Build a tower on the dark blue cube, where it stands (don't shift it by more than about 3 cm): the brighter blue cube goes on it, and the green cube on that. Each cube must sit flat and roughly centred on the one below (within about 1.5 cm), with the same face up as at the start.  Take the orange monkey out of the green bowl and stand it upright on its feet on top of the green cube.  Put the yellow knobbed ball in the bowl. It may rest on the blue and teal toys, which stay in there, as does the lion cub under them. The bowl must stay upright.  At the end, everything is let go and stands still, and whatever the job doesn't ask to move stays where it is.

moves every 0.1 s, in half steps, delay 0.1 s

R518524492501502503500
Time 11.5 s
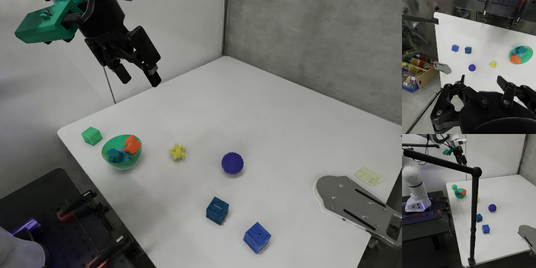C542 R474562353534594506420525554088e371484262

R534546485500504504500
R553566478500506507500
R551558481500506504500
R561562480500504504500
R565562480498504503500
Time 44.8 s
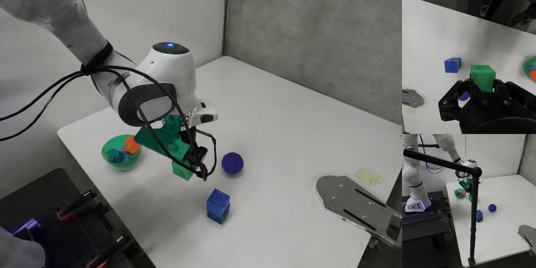C542 R493632355503600499415503552048e426483310

R588512466501500505490
R575510475501498505490
R576516473500498507490
R578522474500498507490
R582526472501500505490
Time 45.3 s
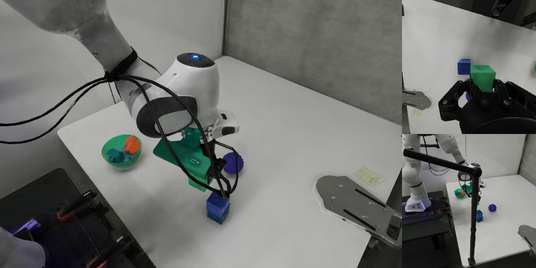C542 R505634347503600499415503552048e432485311

R571524477501500505490
R555536489501498505490
R538542502501498505490
R529544510504498505490
R524542514
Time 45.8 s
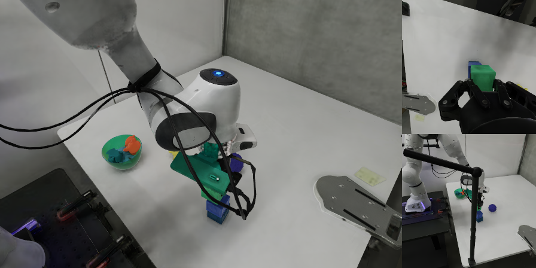C542 R512640342501600497415502553048e439490312

R526536515
R526530515
R526524515
R525520517
R525520517
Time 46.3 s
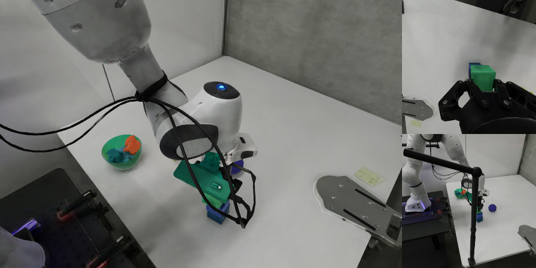C542 R513646341500600497415502553048e443493314

R525520517
R522516518
R522510518
R520506517
R520502517
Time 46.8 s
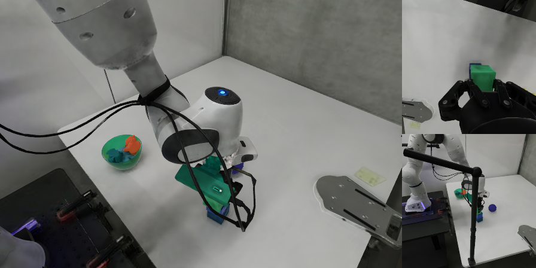C542 R513648341500600497415502553048e445494315

R520502517
R520502517
R517502515
R513504510
R508504507
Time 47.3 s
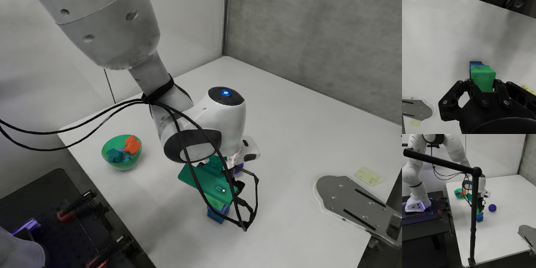C542 R515648343501600500415500552048e446495315

R505504503
R502504501
R503504499
R501504498
R501504498
R501504498
R501504498
R501504498
R501502498
R502502497
R500502496
R501492498
R501478498
R501480498
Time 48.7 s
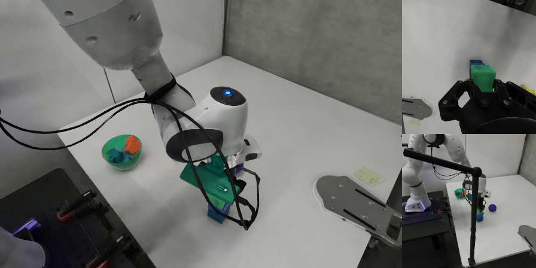C542 R516648344500600500415500552048e446495315

R499480497
R496484495
R494484494
R492486493
R492486493
R492486493
R492486493
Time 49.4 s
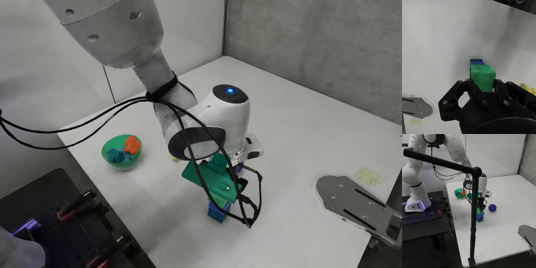C542 R517647344500600501415500552048e446495315

R491488495
R490490497
R489492498
R489496498
R492498498
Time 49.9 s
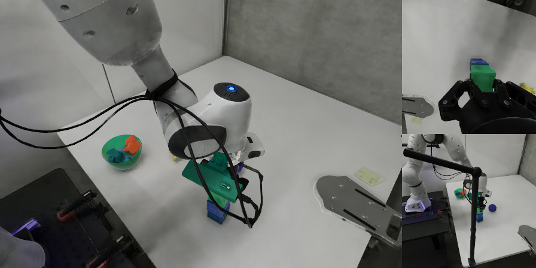C542 R517646344500600501415500553048e445494314

R494500499
hold
hold
hold
hold
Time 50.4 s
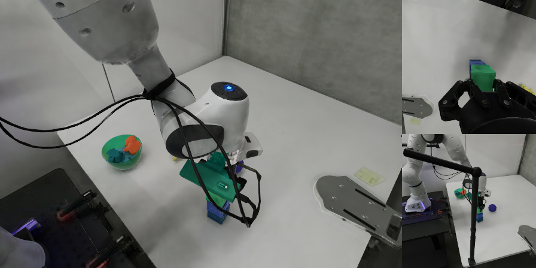C542 R516646344500600500414500552048e445494314

hold
hold
hold
R505504503
R506508506504500498490
R506514506
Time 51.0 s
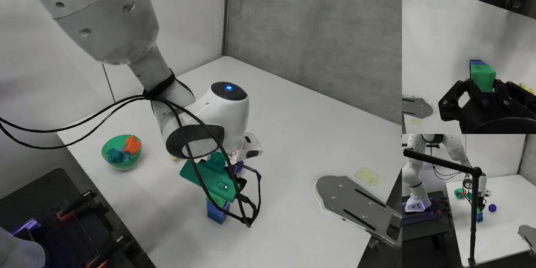C542 R516646343500600500415500552048e445494314

R506520506
R506522506
R506520506
R506520506
R508518507
R508518507
R508518507
R506516506
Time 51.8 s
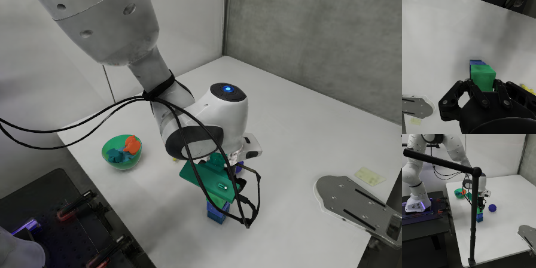C542 R516647344501600500415501552048e445494314

R505512503
R505506503
R505502503
R503500502
R503500502
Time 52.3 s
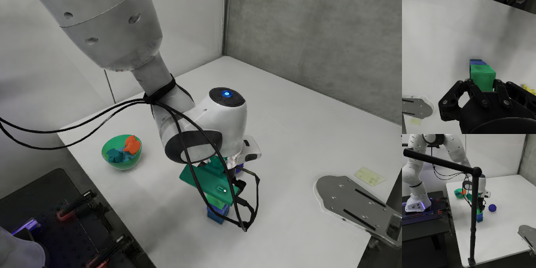C542 R516648344501600501415500553048e446495314

hold
hold
hold
hold
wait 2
R500500500500500500522
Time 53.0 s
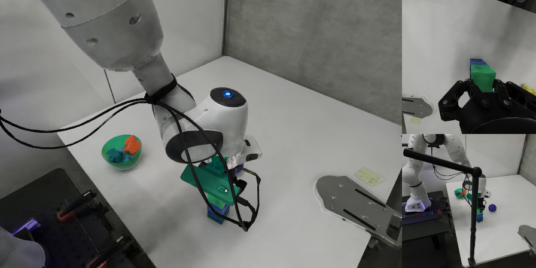C542 R517648344501600502415500552048e447496314

R500500500500500500522
R500500500500500500522
R498500499500500500514
R498500499500500500505
hold
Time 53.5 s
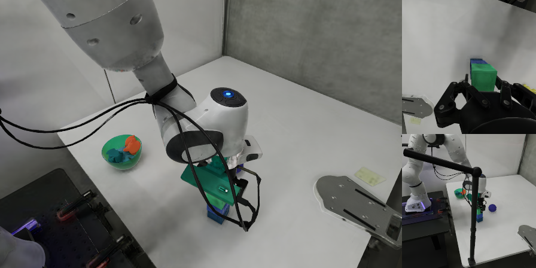C542 R517648344501600502415500552070e446495314

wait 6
R498456499500504500500
R497412501
R486398508497520498500
R470394515492536498500
R446412529489546496500
R427434538486550496500
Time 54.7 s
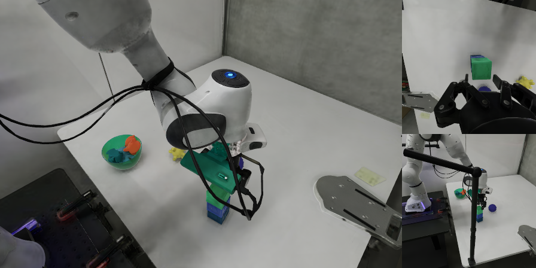C542 R517636348504600501422502563070e439490313

R415452543486552496500
R413462542485554494500
R414468540485556494500
R416470541486556492500
R438474522490540494500
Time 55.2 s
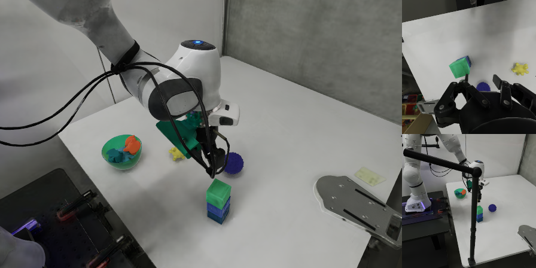C542 R503631360506600494446508584070e429486316

R440476523489540491500
R438476522489544491500
R451478513491536492500
R442480524489536491500
R437480528490540489500
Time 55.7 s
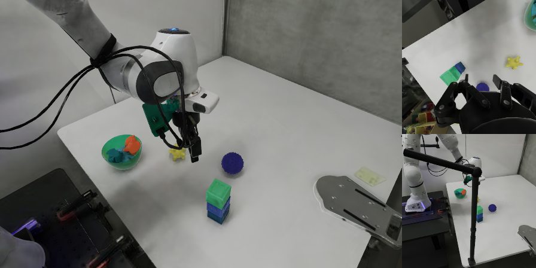C542 R493630368507599489467513594070e424485319

R450482517489534491500
R444482525490536489500
R443482529488542488500
R457482521488534488500
R453484528489536487500
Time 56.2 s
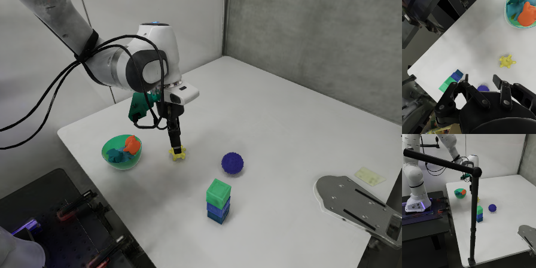C542 R482629376508598484489517598070e419484321

R450486533489542484500
R462488524490534485500
R457490533489536484500
R454494538490540482500
R467496529489534484500
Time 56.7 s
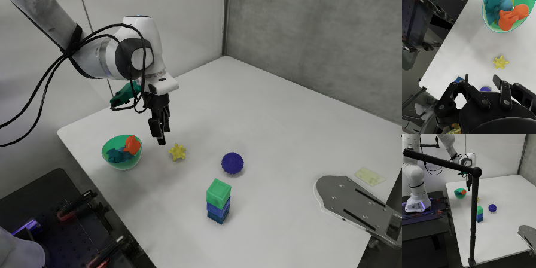C542 R472628384510598480512519598070e415485324

R460500537489536484500
R455504541488540481500
R467502532490534482500
R461506539488536481500
R456506544489540480500
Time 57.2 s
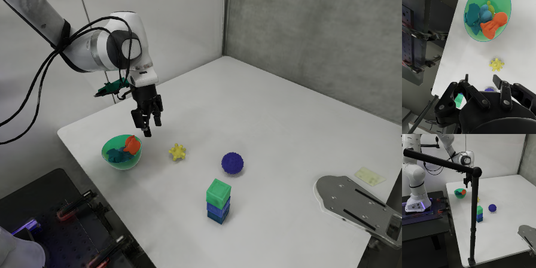C542 R462629391512596475533520592070e412487329

R468504535490534482500
R460506541491536481500
R455510545490542478500
R465506535492534482500
R457510542491538481500
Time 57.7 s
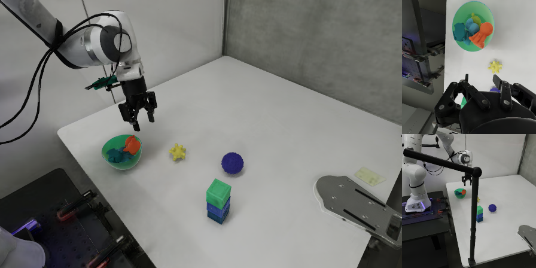C542 R452630399515594470553518583070e408490335

R450514545492542479500
R445518551492550474500
R441522553492550474500
R457518542493538480500
R466520534493536480500
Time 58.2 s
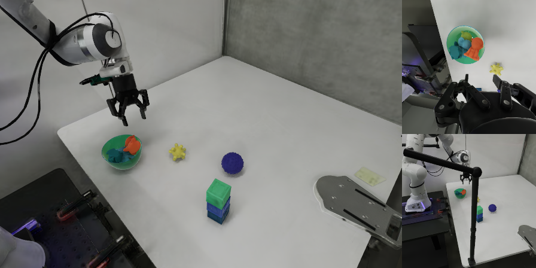C542 R441634408517592464573513567070e403496343

R476520525493534480500
R480518523493534480500
R484514519494528483500
R490514513496524484500
R497514505495522485500
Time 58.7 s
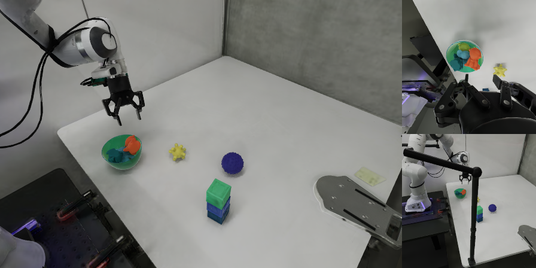C542 R436638412518590460584507554070e400501349

R501512498495520485500
R504512498495520485500
R504510498496518486500
R502510497496518486500
R504506498495516488500e468520516
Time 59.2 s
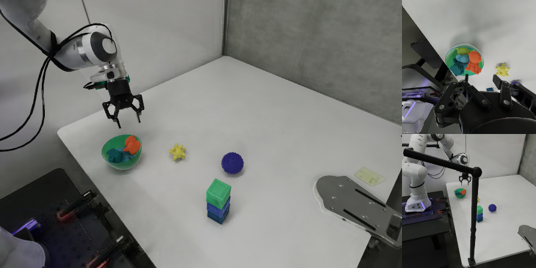C542 R435642411519589458588503547070e399504351

R503502499497512489500e470516512
R504496500496508491500
R503494502496506491500
R506492501497506494500
R507490500497506494500
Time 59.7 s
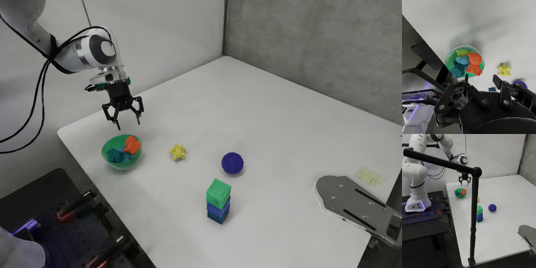C542 R435643411519588457590502544070e396506353

R507492500497504494500
R503494499
hold
hold
hold
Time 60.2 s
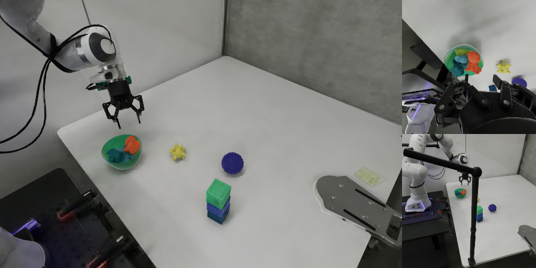C542 R435642412521587456591500542070e395507353

hold
hold
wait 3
R506512482507496504469
R510524471513494505469
R509524468513492505472
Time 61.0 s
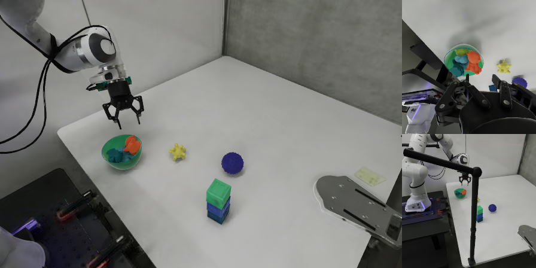C542 R436643411521588457591499542056e395507353

R509528466510494506483
R506522471509494505493
R504520477507494504500e495490492
R504518481506494506500e492494493
R502518485506496506500
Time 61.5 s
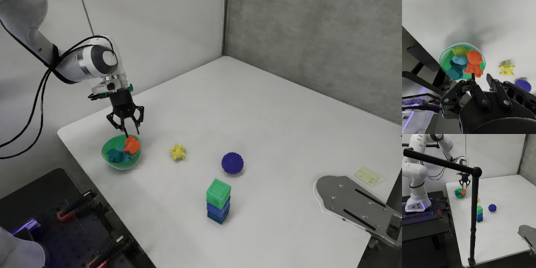C542 R438649406521589459590498543038e395507353

R499520490506496506500
R498524492506496506500
R498526492505496503500
R498526492505498503500
R497520494505498503500
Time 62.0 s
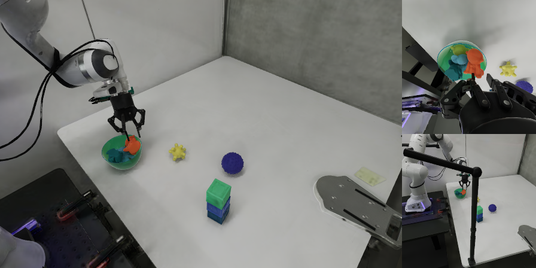C542 R439651405521589459590499544038e395507353

R498514496505498503500
R497510498506498506500
R496508500506498506500
R496506500506498506500e490498497
R496506500505498503500e490498497
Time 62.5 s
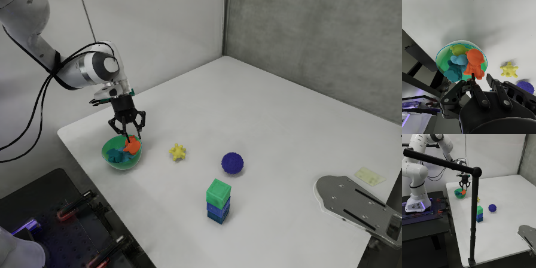C542 R439653404520589460590499543038e394508354

R497506498
R495504497
R497502498
hold
hold
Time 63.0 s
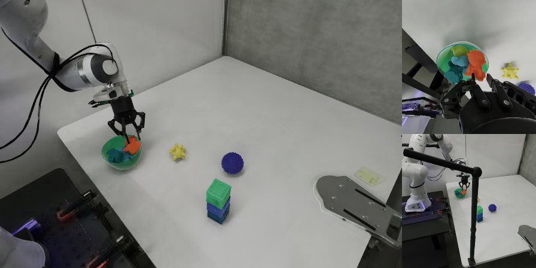C542 R438654404520590461590499544038e393508354

hold
hold
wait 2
R497498501501500503462
R497498501501500503462
R500498500500500500465
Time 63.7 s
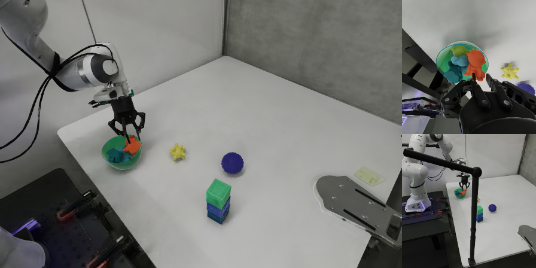C542 R439653404520590461590499544025e393508354

R500498500500500500476
R500500500500500500486
R501500498500500500491
R501500498500500500491
R501500498500500500491
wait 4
R501450498
R501402498
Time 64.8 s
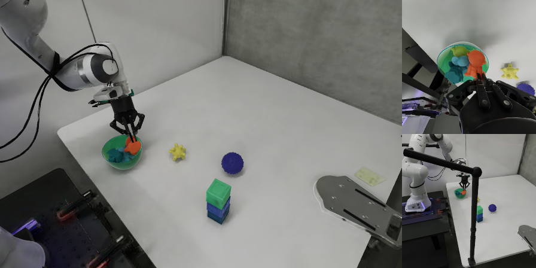C542 R438653404520590462590499544009e394506352

R503384495496492511491
R504382489490484522491
R511404477485476533491
R521428468482472538491
R528450463481472544491
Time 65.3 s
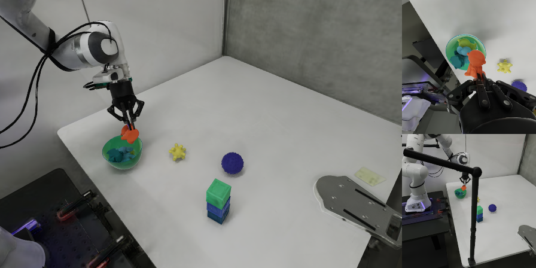C542 R441636403512591460584512553009e398499346

R529462466480472546491
R532466470482472547491
R532468473482470547491
R532470473482470547491
R534474474482470547491
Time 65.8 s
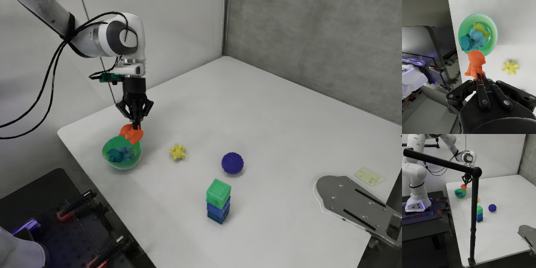C542 R449629395496587451565539565009e407497344

R539478474482470547491
R543484474479470548491
R546490474479470548491
R547494475477472547491
R549496476478470545491
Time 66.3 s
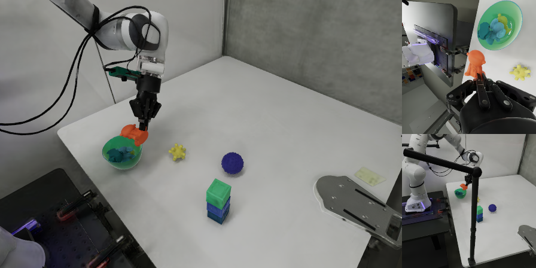C542 R457624387482579441537561570009e415501345

R552496475478470545491
R555496474478468545491
R559494470476468544491
R565494469477466542491
R566494467476466541491
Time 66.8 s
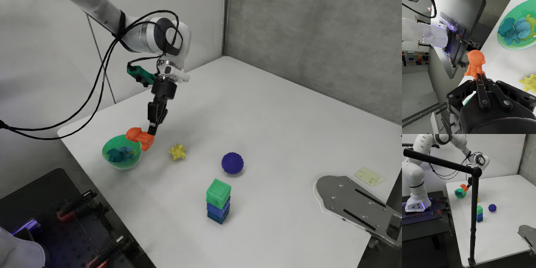C542 R465622380473566430503573568009e424509349

R568496468476466541491
R568496468476466541491
R568496468476466541491
R568498468476466541491
R568498468476466541491
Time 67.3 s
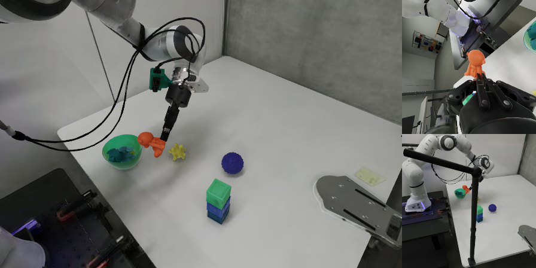C542 R476621371472551419469576558009e432519353

R568498468476466541491
R568498468476468541491
R567498470476468541491
R567500470476468541491
R565502469476468541491
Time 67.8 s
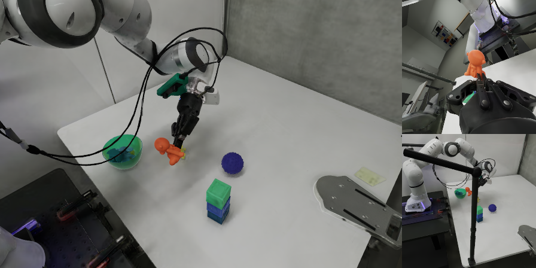C542 R487621363478535409438567540009e437530355

R564502470476468541491
R562502469477468540491
R561504471477468540491
R561504471477468540491
R558506472477468540491
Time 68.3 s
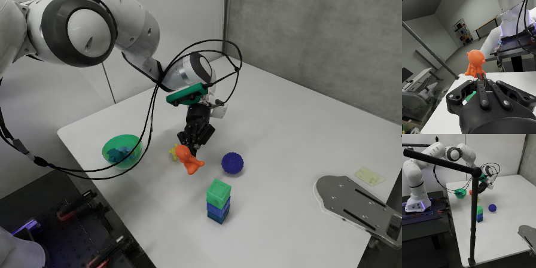C542 R497622355490520403415549519009e440538356

R558508472477468540491
R556512472478468541491
R556518472479468539491
R541516482485476526491
R535518484486476524491
